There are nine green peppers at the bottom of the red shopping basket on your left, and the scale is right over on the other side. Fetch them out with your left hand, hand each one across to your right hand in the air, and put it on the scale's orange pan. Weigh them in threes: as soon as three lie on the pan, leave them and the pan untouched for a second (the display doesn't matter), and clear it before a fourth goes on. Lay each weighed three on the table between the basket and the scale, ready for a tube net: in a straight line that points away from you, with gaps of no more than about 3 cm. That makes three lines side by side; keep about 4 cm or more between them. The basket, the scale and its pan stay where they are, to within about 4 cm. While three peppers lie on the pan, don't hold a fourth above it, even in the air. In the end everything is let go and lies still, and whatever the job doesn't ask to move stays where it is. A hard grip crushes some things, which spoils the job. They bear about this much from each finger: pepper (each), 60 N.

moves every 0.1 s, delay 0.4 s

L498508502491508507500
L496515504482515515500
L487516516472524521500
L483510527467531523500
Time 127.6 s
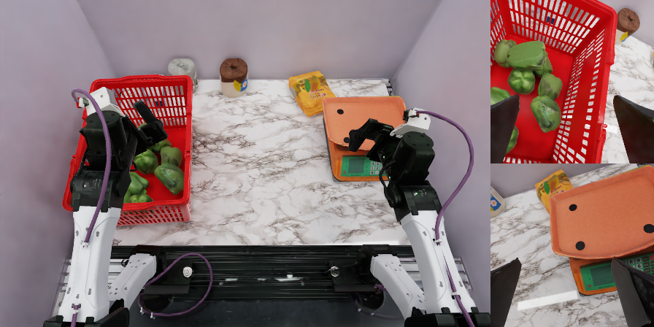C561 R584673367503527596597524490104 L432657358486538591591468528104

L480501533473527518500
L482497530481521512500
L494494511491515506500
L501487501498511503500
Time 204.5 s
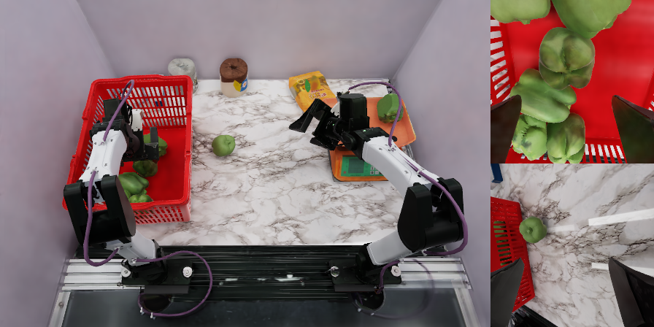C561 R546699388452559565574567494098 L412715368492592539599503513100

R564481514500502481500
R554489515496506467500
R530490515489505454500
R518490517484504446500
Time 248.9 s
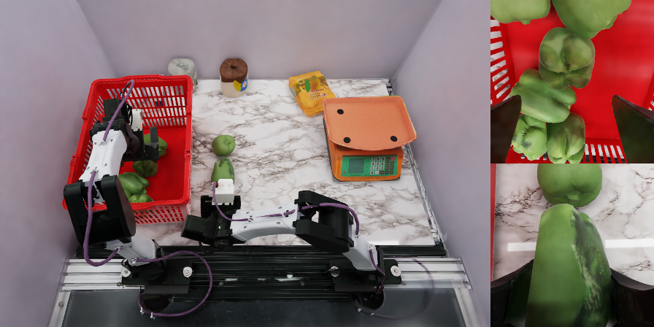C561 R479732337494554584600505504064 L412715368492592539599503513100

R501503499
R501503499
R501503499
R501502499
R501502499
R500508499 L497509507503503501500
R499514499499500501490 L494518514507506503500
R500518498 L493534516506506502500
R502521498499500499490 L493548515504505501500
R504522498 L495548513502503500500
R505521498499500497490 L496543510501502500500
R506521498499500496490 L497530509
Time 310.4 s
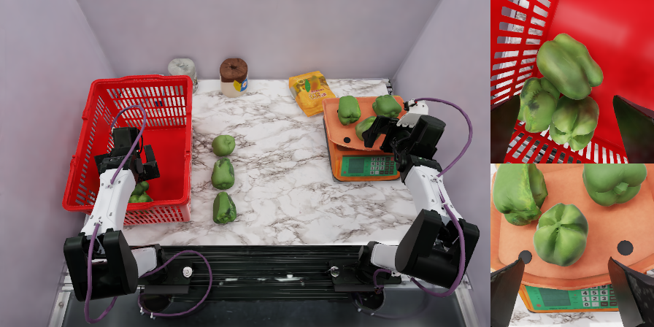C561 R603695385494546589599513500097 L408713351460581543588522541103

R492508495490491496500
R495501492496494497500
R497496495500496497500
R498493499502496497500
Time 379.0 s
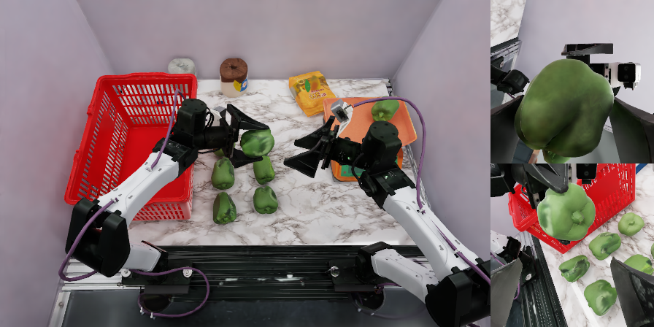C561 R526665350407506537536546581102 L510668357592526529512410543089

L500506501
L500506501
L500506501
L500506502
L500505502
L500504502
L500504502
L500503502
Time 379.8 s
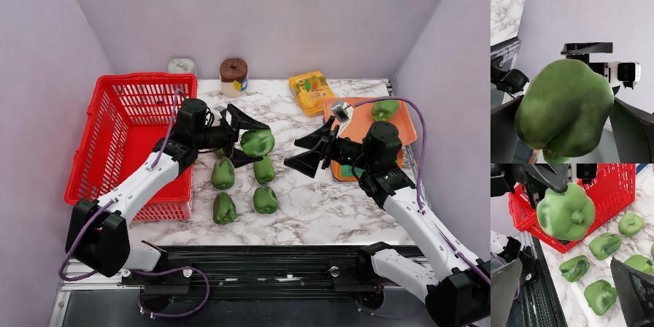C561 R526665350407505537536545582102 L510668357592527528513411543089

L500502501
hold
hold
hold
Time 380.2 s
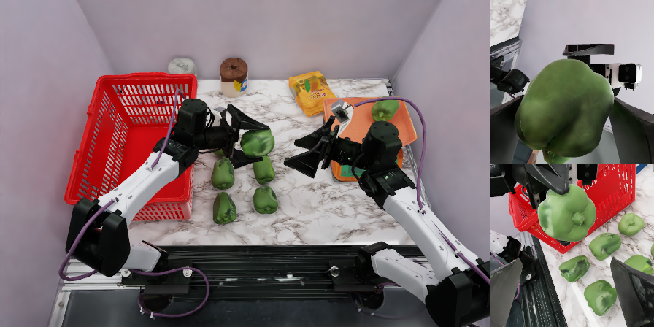C561 R526665350407505537536545582102 L510668357592527528513411544089

R492494507500499502500
R484488515501498504500
R467491523501499504500
R455492527502501504500
R453495524502502503500
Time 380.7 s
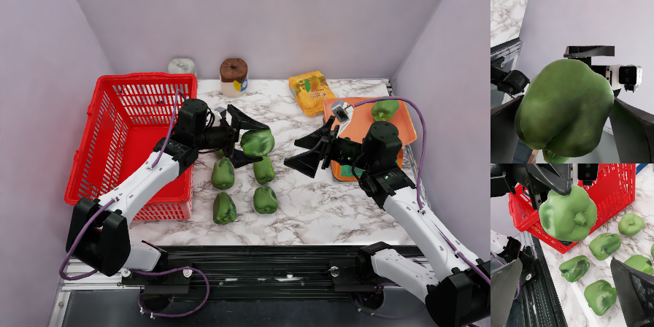C561 R526665350407505537536546582102 L510669357592528529513411544089

R459492521503503502500
R471492518504504503500
R477494513505504503500
R483503507503503502500
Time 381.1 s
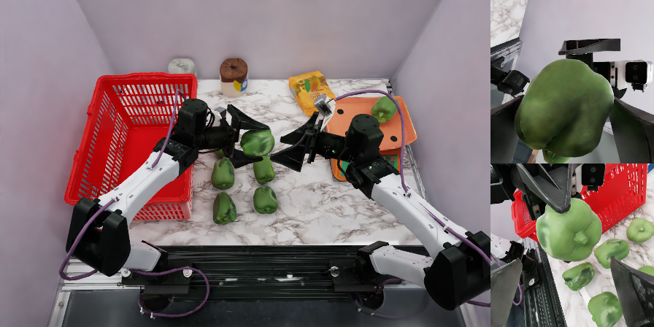C561 R515666353406506532531549582102 L510669357592528529513411544089

R485509503502501501500
R491508503
R496507503
R499506504
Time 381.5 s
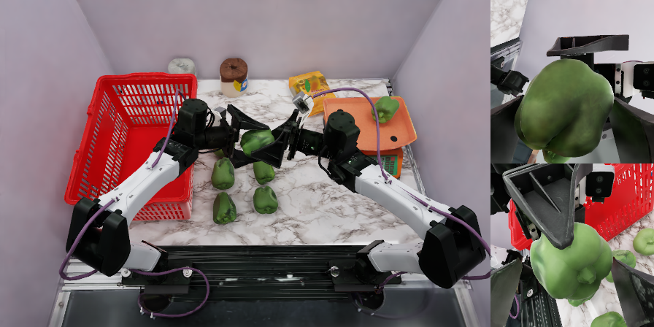C561 R505667356405505532530548582102 L510669357592528529513411544089

R500506504
R500506503
R500507503
R500507503
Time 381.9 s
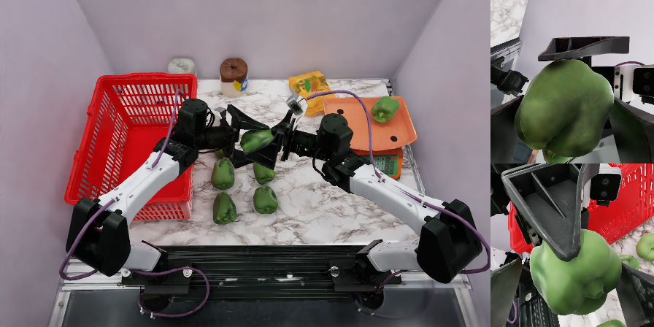C561 R502668356405503532530547583102 L510669357592528529513411544089

R500505502
R500502501
hold
hold
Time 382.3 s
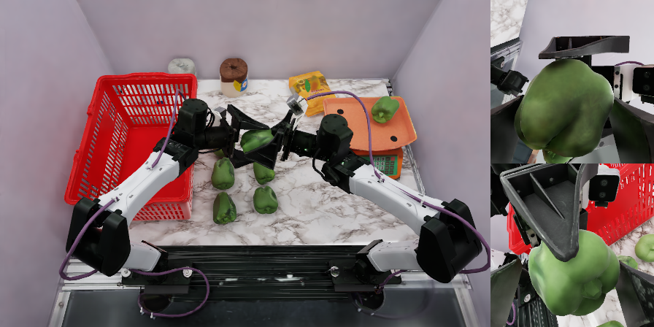C561 R502669356406503533530547583102 L510669357592528529513411544089

hold
R500500499500500500460
R500500499500500500460
R500500500500500500460
R501500500500500500460
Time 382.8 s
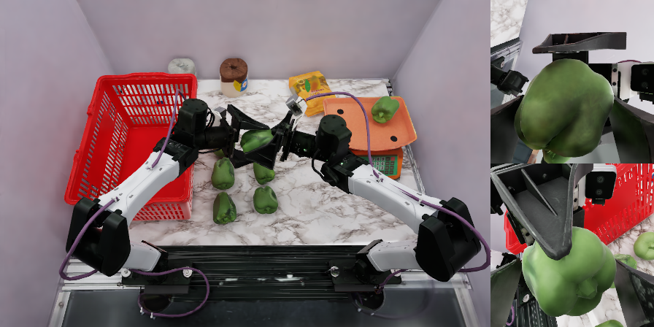C561 R502670357406504533531547582102 L510669357592528529513411544089

R500500500500500500460
R500500500500500500460
hold
hold
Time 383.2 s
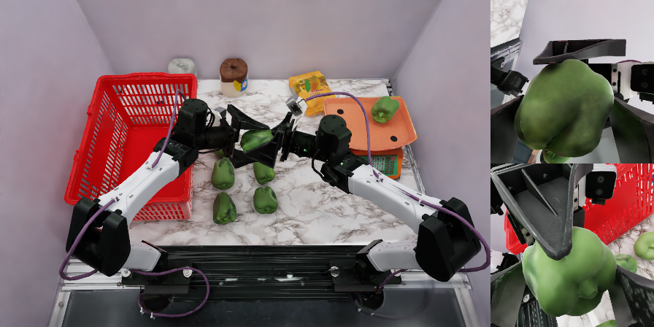C561 R502670357406504533531547582086 L510669357592528529513411544089

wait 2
L500501500500500500516
L500500500500500500516
L500500500500500500515
R500498500
R500495500 L500502499
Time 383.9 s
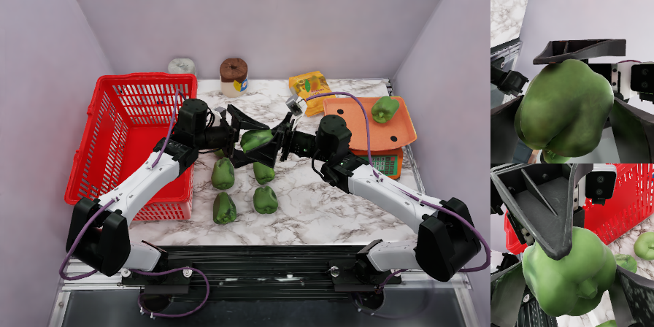C561 R502670357406504533531547582085 L510669357592528529513411544089

R500495500 L500502499
R500495500 L500502499
R500495500 L491505493500502503500
R500495500 L482508486500504505500
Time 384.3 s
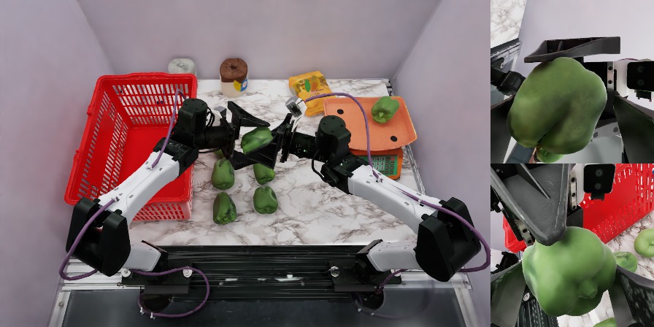C561 R502671357406505533531548582085 L510668357592527529513411543103

R508497499501500500490 L468501481510509512500
R515500498500499499490 L458494479520513518500
R535505506500504497490 L466479487535520525500
R552510512500508495490 L479465491548528529500
R566514526501517491490 L491465495554534531500
R571515536501522488490 L496479499553536533500
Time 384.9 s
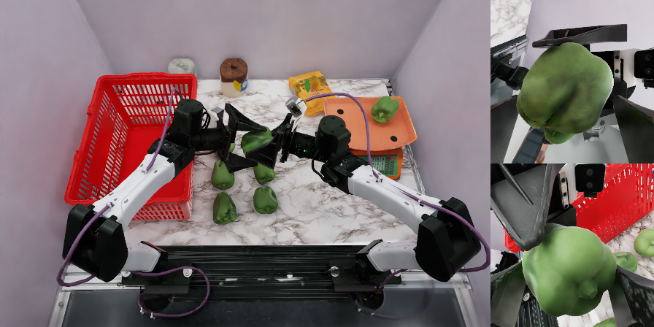C561 R502671357406505533531548582085 L505668354591531526519410538103

R570516544501526486490 L479502500546531537500
R570517549500529485490 L461513500542526540500
R570513553502531484490 L433525497534518541500
R570506556504532484490 L417530496527512541500
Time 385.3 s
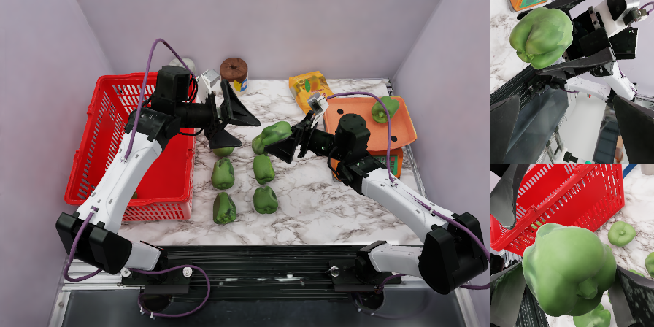C561 R518672364412508546544546577085 L500650354589538524542411484103

R572502560506532484490 L405540498518505539500
R573503561506533485490 L402541495512501538500
R575505560506534485490 L402539490508500536500
R575505559507535485490 L403540487504500535500
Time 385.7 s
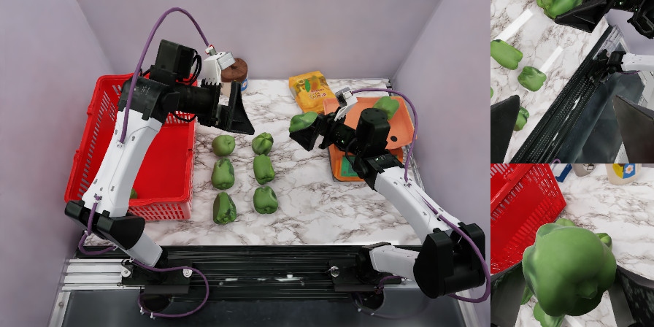C561 R539678378431519569570539559085 L493648355580555525556445438103

R572504559509535485490 L404544488500500535500
R571502559511535485490 L405547489497501536500
R558510553511529487490 L407549488492503537500
R546517546511524490490 L409549487490505537500
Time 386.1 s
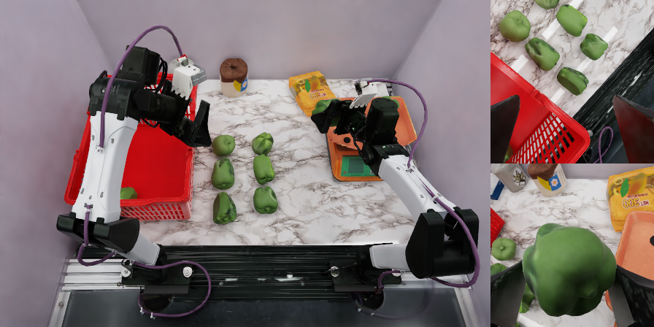C561 R560683395460527587590527533085 L465657355558573535571476433103

R528520532510514494490 L412551485485508536500
R515521521509507496490 L414554483481510535500
R509516511508503498490 L422558484476515533500
R507514506506502498490 L428564486471518530500
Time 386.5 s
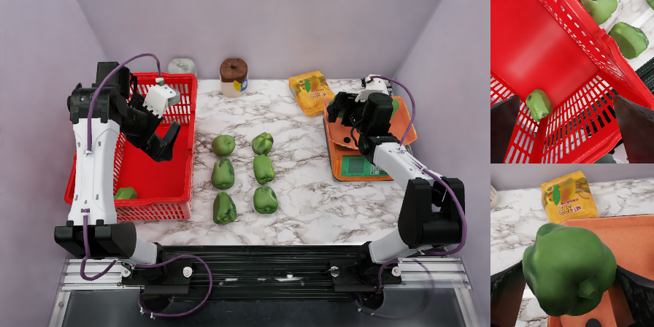C561 R577694409491531595599514505085 L439670354532588535576499435103

R506511504504501499490 L438571486467520524500
R506511502 L445574486466519519500
R506511500 L460563482472514512500
R506511499 L473551480478508507500
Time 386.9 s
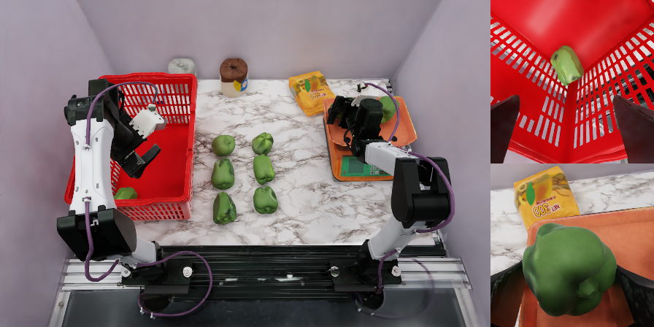C561 R580705415499529596599510498085 L416686349505598518569509429103

R506511498 L484528483486505504500
R506511498497501498490 L490513487491502503500
R506511498497501498490 L492504490493501502500
R506511498497501499490 L494503488492500501500
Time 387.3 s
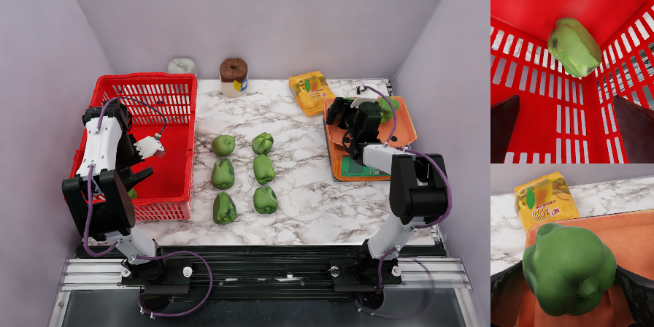C561 R580705416499525597599510498085 L403709346491599489556496417103

R506510498497501499490 L495503486492500501500
R505510497497501499490 L495503486491500501500
R504510497497501499490 L496503486492500500500
R503510497497501499490 L498503488493500500500
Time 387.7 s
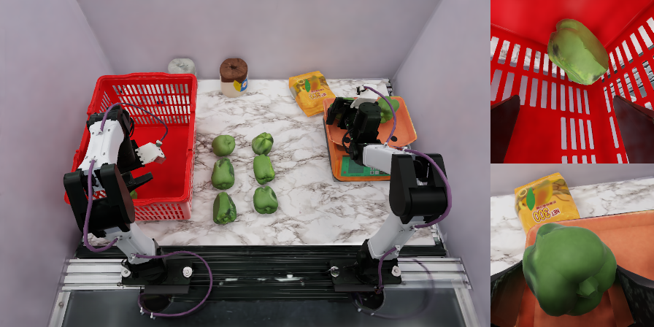C561 R580705416499524597599510498085 L402713346489599487554495416103

R502510497497501499490 L500501490495500499500
R502509497496501499490 L501499494
R502509497496501499490 L501499497
R502509497496501499490
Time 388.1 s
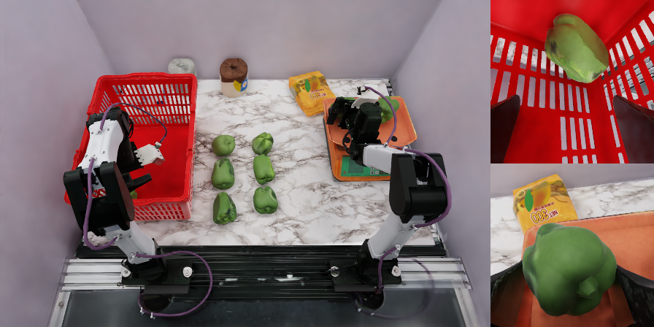C561 R581705416500523597599510498085 L400714344488598484554492416103

R502509497496500499490
R502509497496501499490
R502508497497501499490
R501508497497501500490
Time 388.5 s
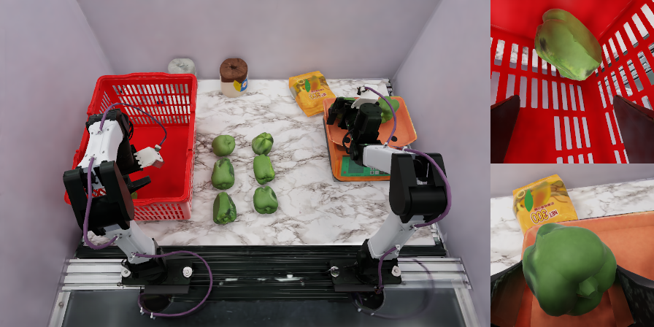C561 R581706416500523597599510498085 L400714342489597480553489416103

R501508497497501500490
R501508497497501500490
R501508497497501500490
R501508497497501500490
R501507498
R501506498
R501505498
R501505498
R501505498
R501505498498500500514 L496512504503503499500
R501505498498500500512 L492524507505507497500
R501505498498500500519 L492541503505506497500
R498492503503499501509 L494551499504505497500
R497490496501499502507 L499549498503503497500
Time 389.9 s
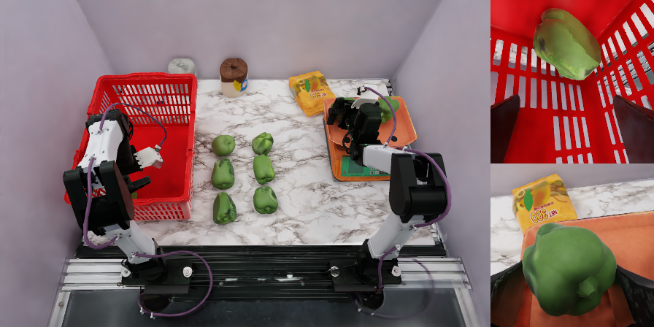C561 R581706416500523597600509498085 L400714342489597480553489416103

R494488488498498502500 L499543499502501499500
R495472474498498503500 L499532501
R495455462498498503500 L499526500502500500500
R495439465504498504500 L500519498
